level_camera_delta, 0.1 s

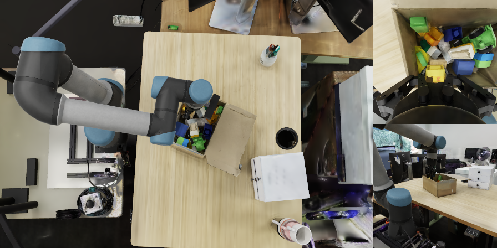R 13 1349 292, -12 99 5, -39 0 -92, 45. Camera 1436, 0 99 16, 100 0 0

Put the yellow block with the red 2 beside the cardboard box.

R500493499500500500460
